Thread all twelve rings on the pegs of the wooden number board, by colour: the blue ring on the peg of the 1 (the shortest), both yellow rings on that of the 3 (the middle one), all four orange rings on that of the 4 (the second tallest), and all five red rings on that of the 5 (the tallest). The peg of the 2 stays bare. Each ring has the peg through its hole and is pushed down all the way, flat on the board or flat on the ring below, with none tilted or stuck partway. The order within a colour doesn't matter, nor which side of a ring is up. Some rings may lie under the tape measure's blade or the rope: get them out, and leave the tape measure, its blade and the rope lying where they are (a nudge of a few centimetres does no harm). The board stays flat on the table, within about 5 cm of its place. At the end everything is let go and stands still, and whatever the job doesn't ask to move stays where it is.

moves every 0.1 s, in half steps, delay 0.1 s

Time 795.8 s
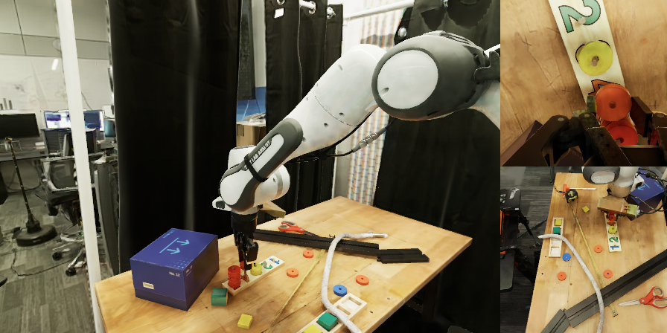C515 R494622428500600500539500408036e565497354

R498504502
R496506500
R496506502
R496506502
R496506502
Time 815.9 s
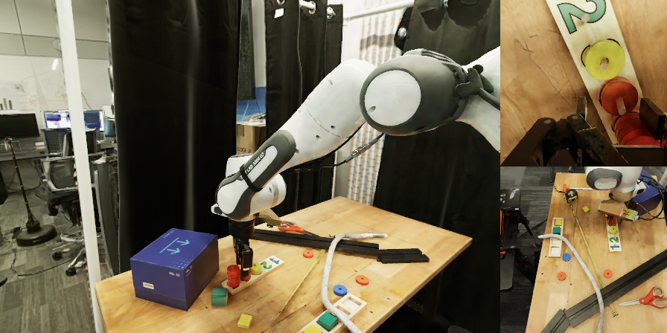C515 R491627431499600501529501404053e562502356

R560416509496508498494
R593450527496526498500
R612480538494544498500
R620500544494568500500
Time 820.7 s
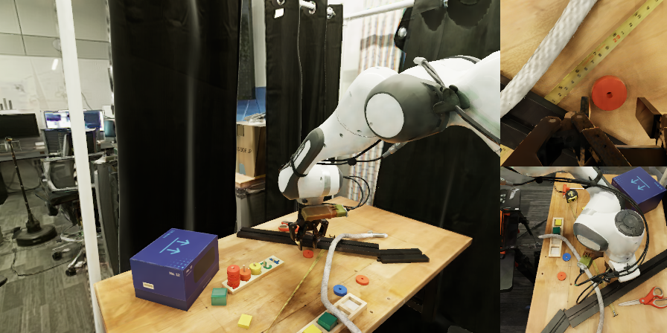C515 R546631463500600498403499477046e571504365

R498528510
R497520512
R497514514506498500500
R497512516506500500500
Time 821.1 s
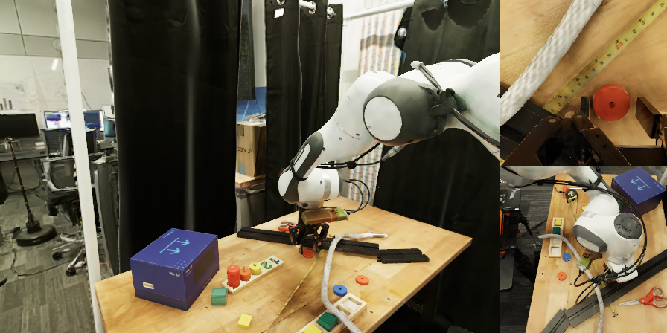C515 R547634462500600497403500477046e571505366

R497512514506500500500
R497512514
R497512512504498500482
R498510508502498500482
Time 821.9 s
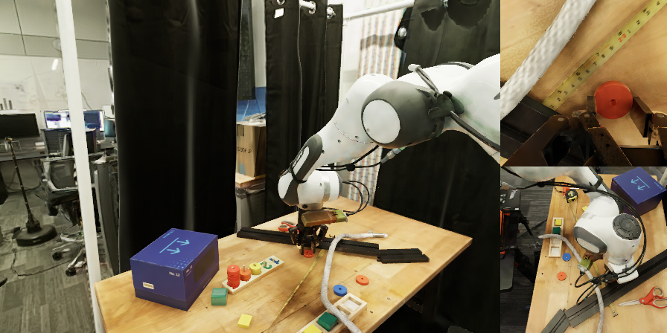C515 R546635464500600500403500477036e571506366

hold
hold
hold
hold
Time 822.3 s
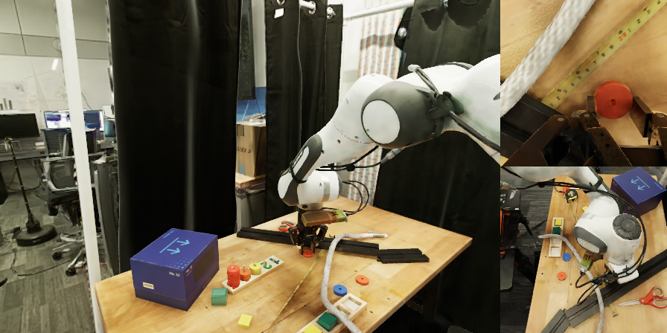C515 R546635464500600500403500476036e571506366

R500504498
R500506498
R500506498
R500506498
R500506498
R500506498
R500506498
R500506498
R500506498
R500506498
R500490498
R500476498
R502434496500498500490
R502392494500494500490
R495368482498474500490
R486360465496456498490
R455388438496432496490
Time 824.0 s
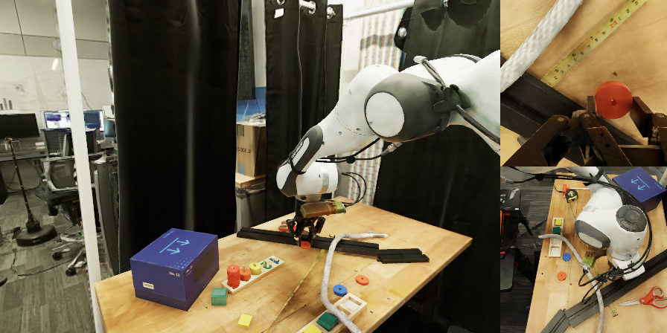C515 R543626465498600502405499470036e571502364

R428424412496414494490
R405458391496396494490
R398476383496384494490
R398480387498376494490
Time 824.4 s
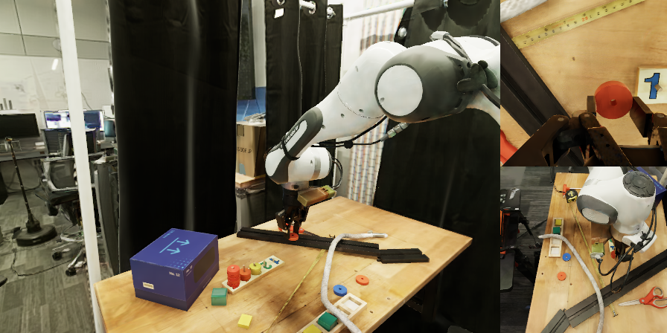C515 R526617455498600500432499426036e571496358

R403478395500372494490
R405474401502374496490
R405472405502378496490
R414478414502392496490
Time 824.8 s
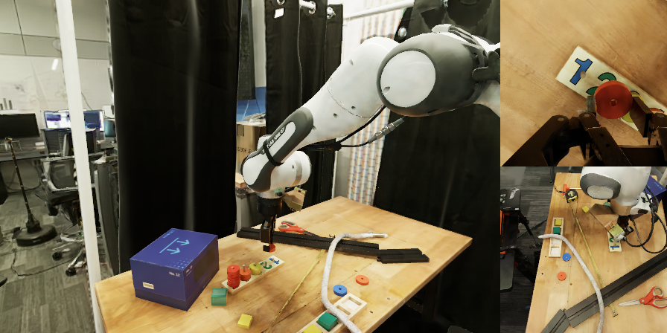C515 R507617440498600499491499400036e568495355

R422484422504404496490
R451494445504426494490
R474502469504446494490
R497506490504468494490
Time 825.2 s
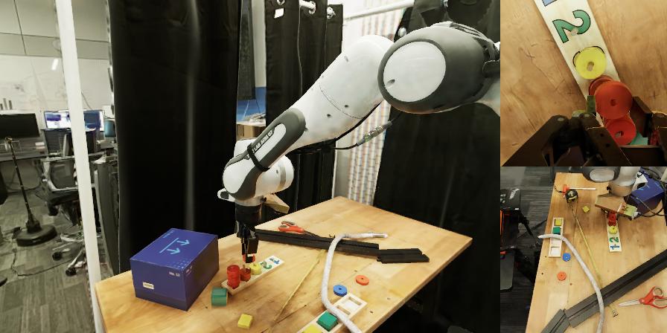C515 R495618429498600498529499404036e566495353

R510508504504482496490
R511506511504492496490
R509502510504494496490
R506500508504496496490
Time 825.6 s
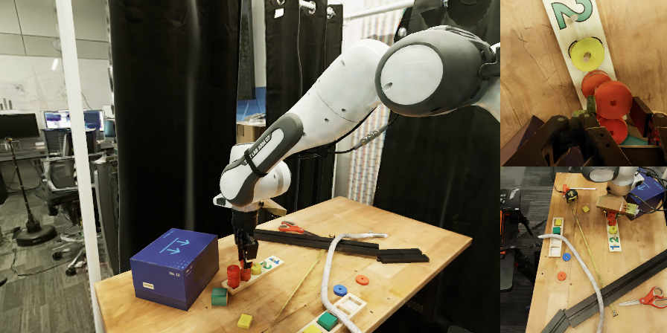C515 R494621427499600498538498407036e565496353

R502500508504498496490
R502496508506498498490
R503494510506498498490
R505490510506498498490
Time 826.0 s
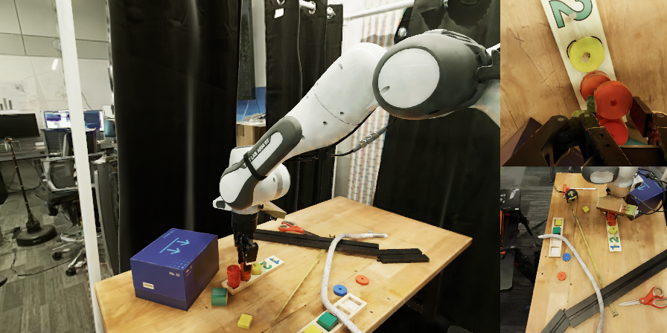C515 R493622427499600498538498408036e565497354

R506490508504498496490
R508490508504498496490
R508490508504498496490
R506490506
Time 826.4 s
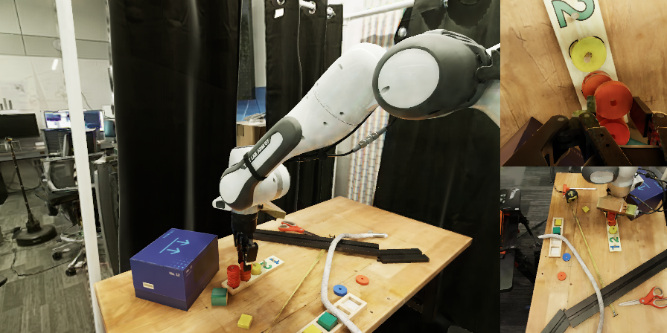C515 R493622427499600498539499408036e565497354

R504490504
R504492502
R504492500
R504494498
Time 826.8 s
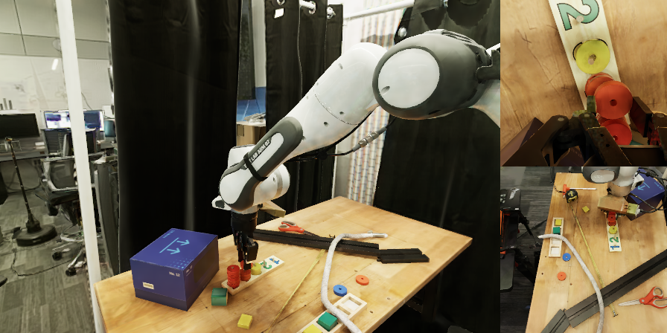C515 R494622428500600500540500408036e565497354

R504494496
R502494496
R502496496
R504496496
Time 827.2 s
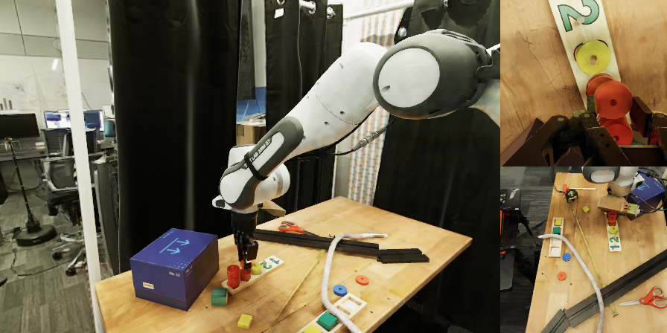C515 R494621428500600500539500408036e565497354

R504498496
R504498494
R504500494
R504500494
R504500496
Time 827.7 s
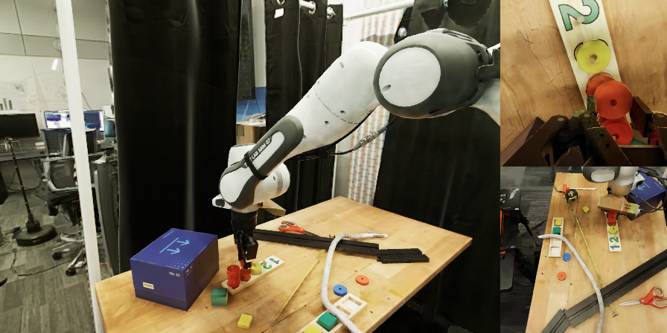C515 R494621428500600500539500408036e565497354

R504500496
hold
hold
hold
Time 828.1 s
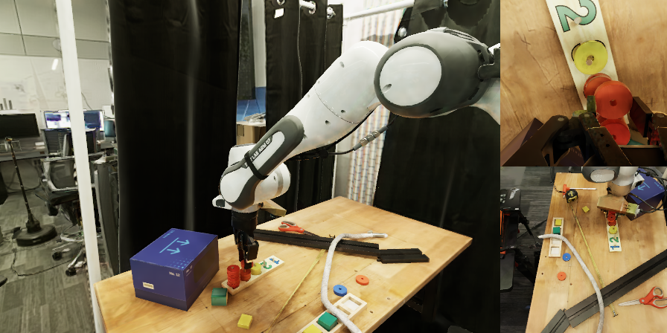C515 R494621428500600499539499408036e565497354

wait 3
R496502500
R494502500
R494504502
R496504506
R494504506
R490506503
R492506508
R492508510
R490508507
R488508507
R490510509
R491510512
R490512509
R488512509
R487512511
R489514513
R487514511
R485514511
R485514513
R487516515
R485516515
R485516515
R483516515
R483516515
R483516515
R485516515
R485516515
R487514511
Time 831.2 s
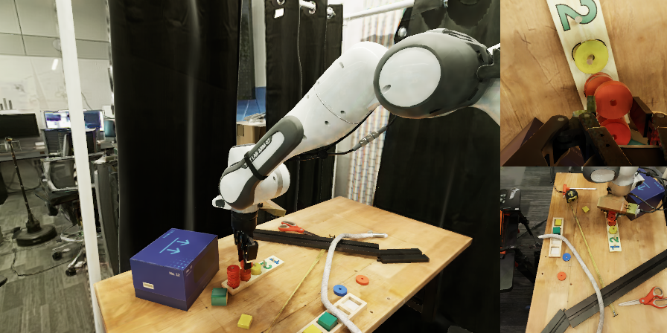C515 R493622428500600499539499408036e565497354

R490510509
R494506506
R498506502
R500506498
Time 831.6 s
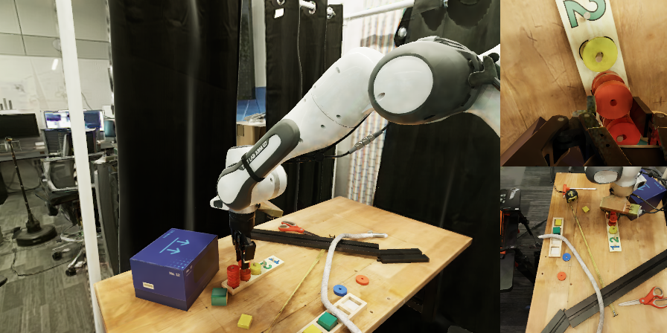C515 R492622430500600499539499408036e564499355

R502506498
R502506498
R502506498
R502506498
R502508498
R502508498
R502508498
R502510498
R502510498
R502510498
R502510498
R502510498
R502510498
R502510498
R502510498
R502510498
R500500498
R500492500
R500486500
R500478500
R500474500
R500470500
R502470498
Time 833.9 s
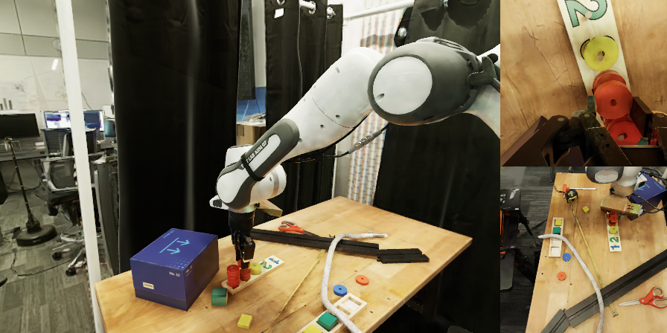C515 R492622430500600499539499408036e564499355

R502472496
R508476492
R513478489
R515482485
R519484483
R519488483
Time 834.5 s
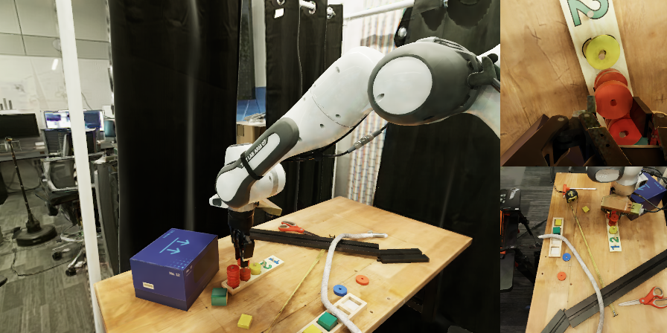C515 R491621430500600499539499408036e564499355

R517488485
R515488489
R510486491
R510486491
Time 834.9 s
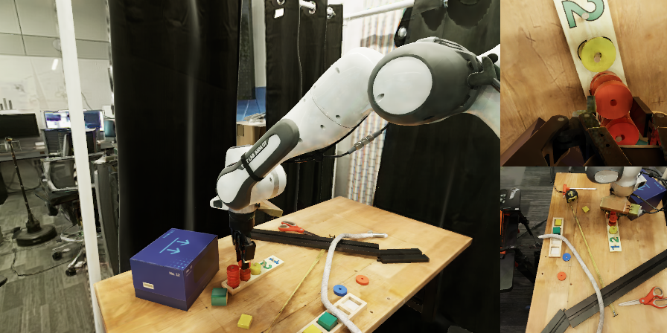C515 R492622429501600499539499408036e564499355

R510486491
R510486491
R510486491
R510486491
R510486493
R506486496
R502490498
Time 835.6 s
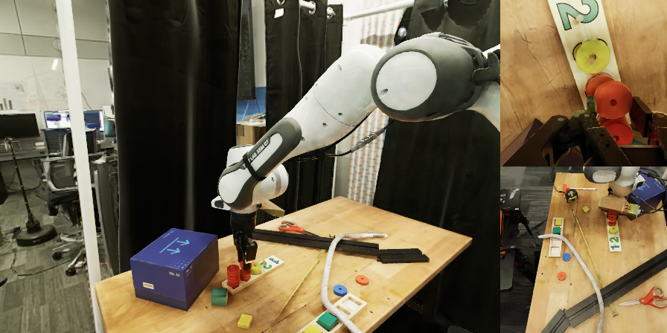C515 R493622428501600499539499408036e565498354

R500494502
hold
R498502504
R498504504
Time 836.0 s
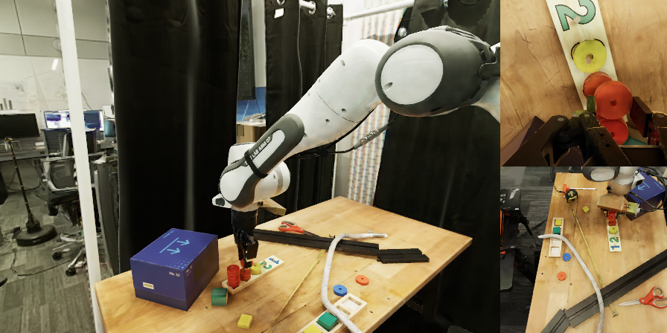C515 R494620428500600499539499408036e566496354

R498504504
R498504504
R498504504
R498504504
R498504504
R498504504
R498504504
R498504502
R498504502
R498502502
R498502502
R498500502
R498500502
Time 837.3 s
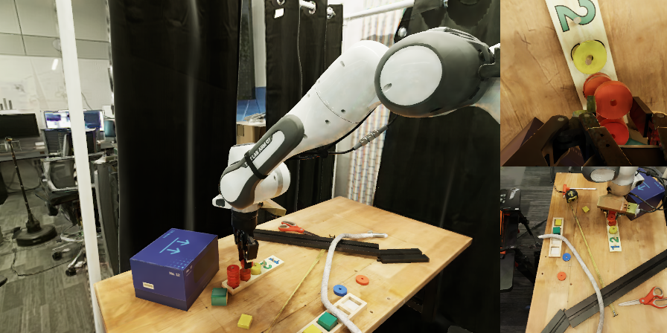C515 R494621428500600499539499408036e565496354

R498498502
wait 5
R498502500
hold
R498504500
R498504502
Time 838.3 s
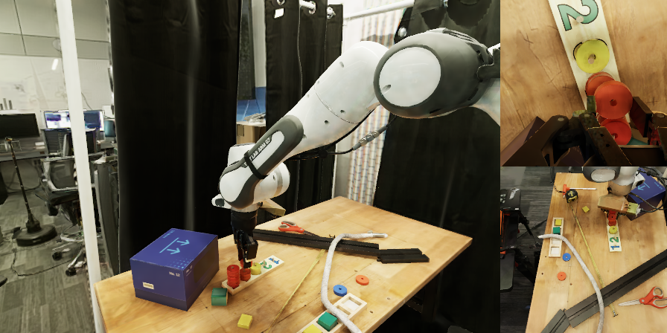C515 R493621428500600500539500408036e565497354

R496504500
R494504498
R496504500
R498504502
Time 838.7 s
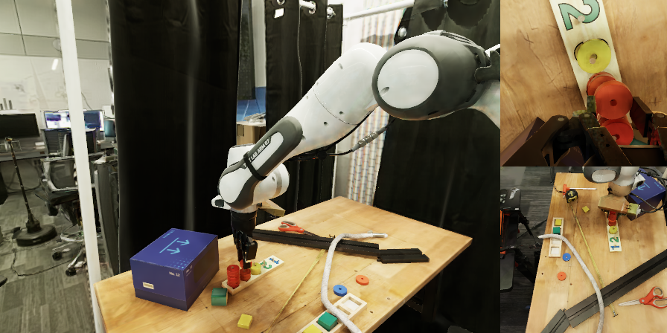C515 R493622428500600500539500408036e565497354

R498504500
R496502498
R498502500
R498502502
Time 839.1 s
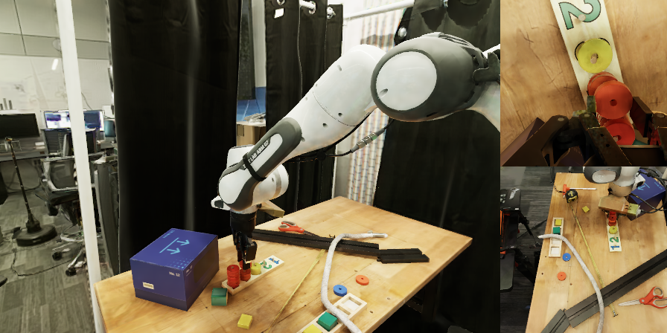C515 R493622429500600500539500408036e565498354

R498502500
R496502500
R498502500
R498502502
R498504500
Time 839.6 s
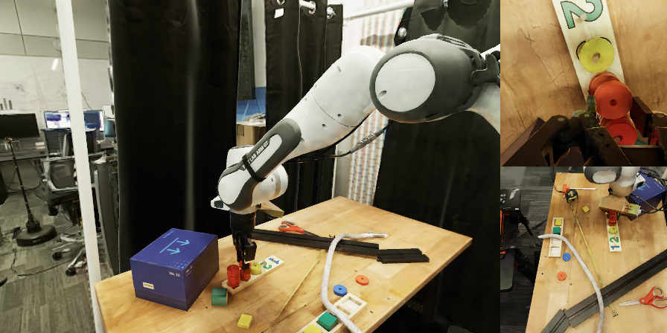C515 R492622429500600500539500408036e564498355

R496504498
R498504500
R500504502
R498506500
R496506498
R498504498
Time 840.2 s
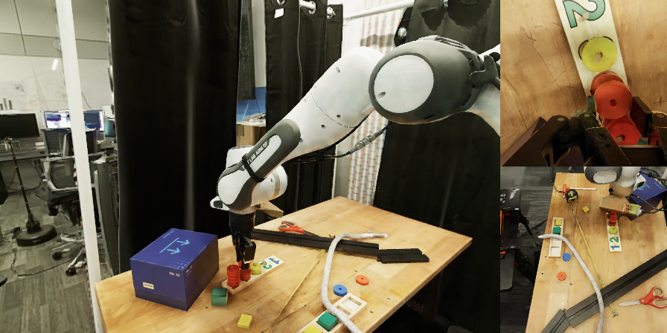C515 R492623429500600500539500408036e564499355

R498502500
hold
R498500500
hold
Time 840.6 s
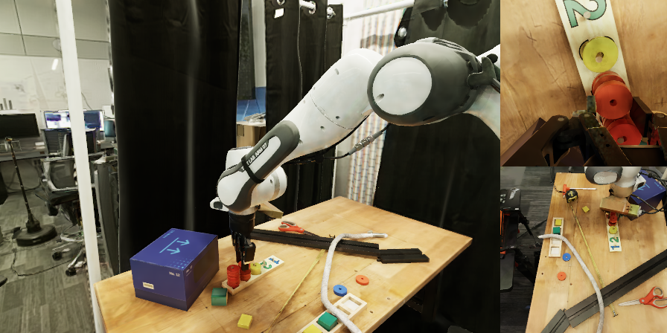C515 R492623430500600500539500408036e564499355

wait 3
R498508502
R496516506
R496522506
R496526506
R498520502
R498512502
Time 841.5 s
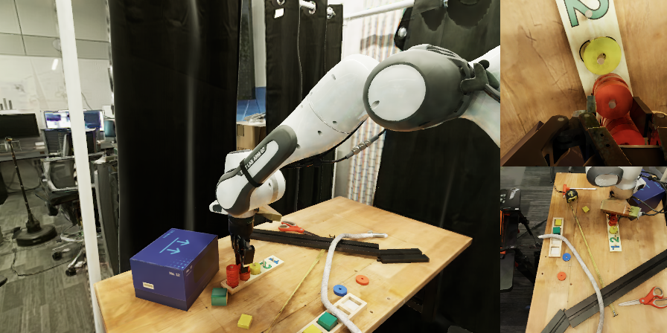C515 R491626430500600499539499408036e563501356

R500504502502500502517
R498500502502500502517
R500498502502500502516
R500496502502500502508
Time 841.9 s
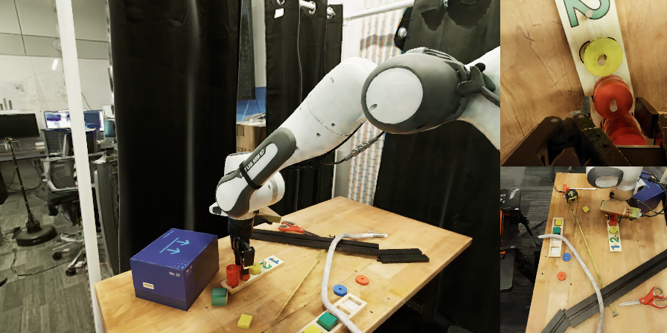C515 R491627430501600499539499408052e562502357

R500482500
R500470500
R508442496
R516418493
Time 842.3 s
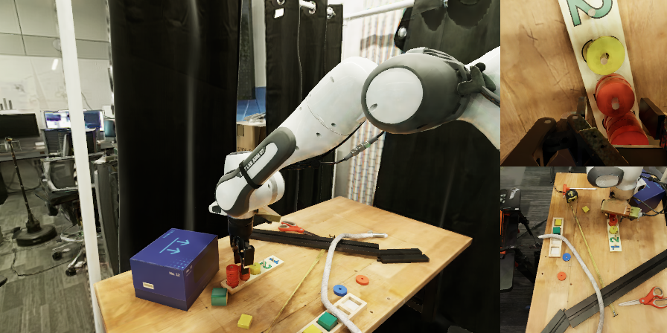C515 R491626431500600500539500408052e563501356

R559422487
R601436481
R654466474496502498500
R686490469496504498500
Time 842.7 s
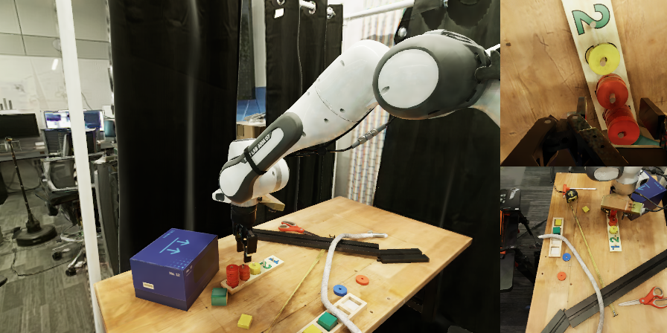C515 R496618432500600501538501408052e567496354

R702502468498506500500
R702506464498506502500
R698504458500506504500
R692500458500506506500
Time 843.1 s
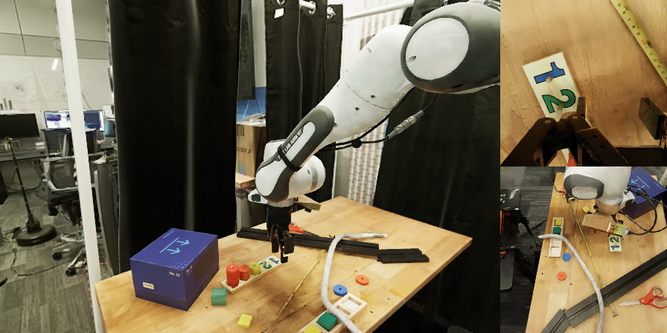C515 R523620432503600500535499406052e577487352

R688498455500506506500
R686498457500508508500
R680500459500508508500
R676502461502508508500
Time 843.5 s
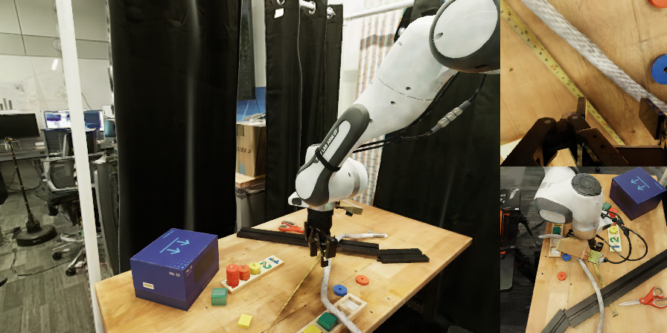C515 R552623431503600499531498405052e587481350

R648510463502506508500
R620516466502506506500
R576520470502504506500
R541520474502502506500
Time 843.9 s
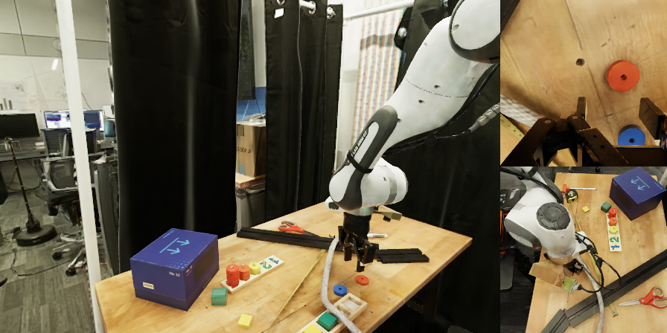C515 R576626429503600499527498404052e594479350

R515516479502502506500
R505514484502500506500
R501510488502500506500
R501506490502500506500
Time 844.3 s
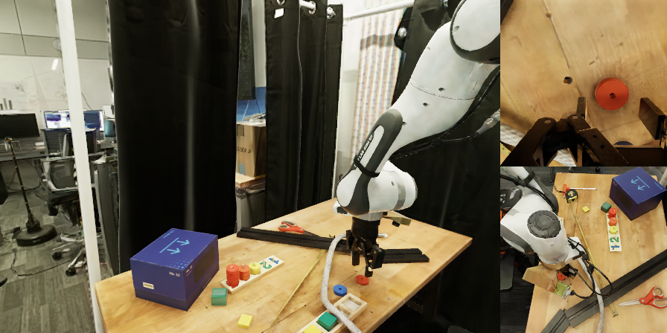C515 R579629427502600499527498404052e595479350

R501504490
R500502492
R501502490
R501502490
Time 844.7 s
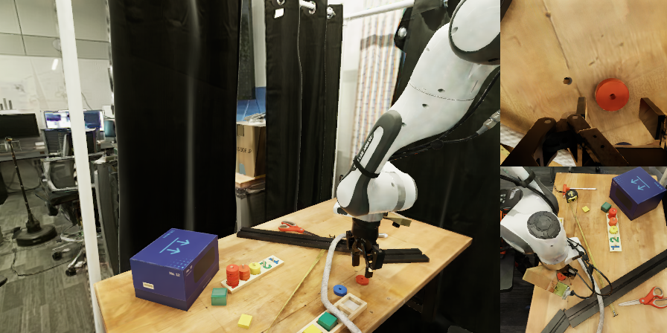C515 R579629427502600499527499404052e595479350

R501500490
R500498494
R498496496
R498494498
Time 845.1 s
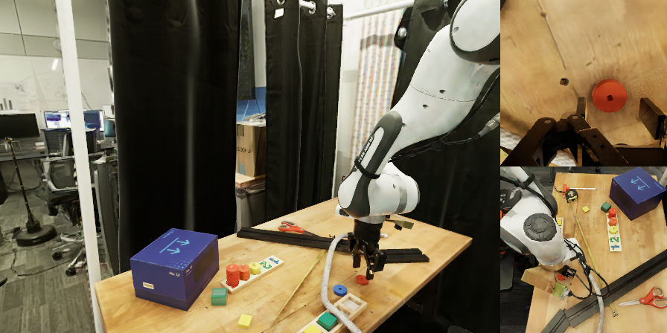C515 R579630426500600499527499404052e595479351

R498494498
R498494498
R500494498
R500494498
hold
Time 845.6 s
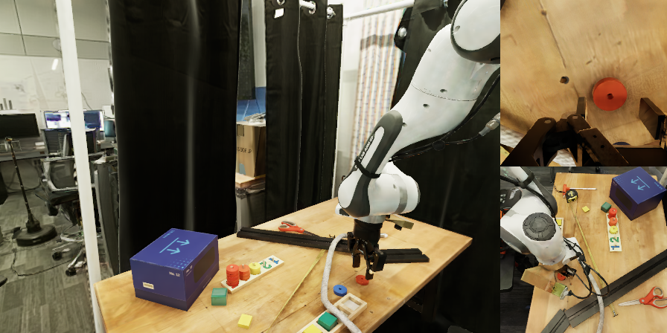C515 R579629426500600500527500404052e595479350

hold
hold
hold
hold
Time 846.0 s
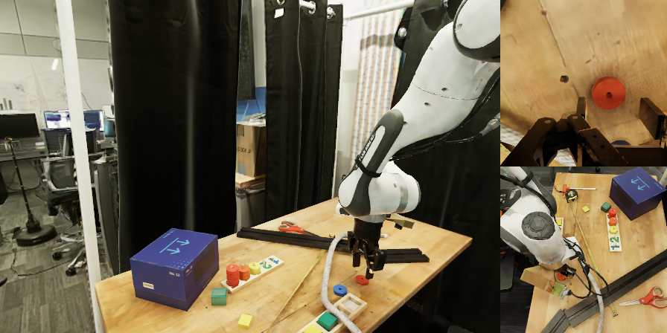C515 R579629426500600500527500404052e596479350

R500512500
R500522500
R500532500
R500542504
R500542508
R499542510
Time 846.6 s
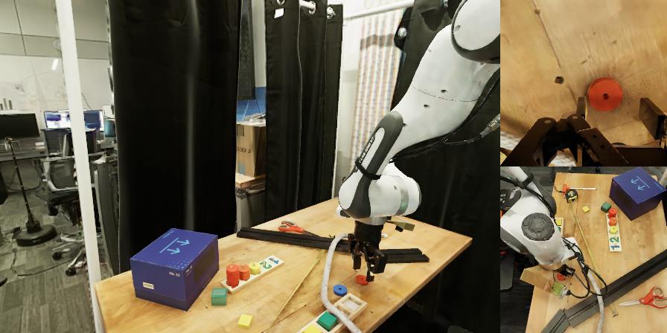C515 R579631424499600499527499404052e595479351

R499532510
R497524512
R497518514
R497516514
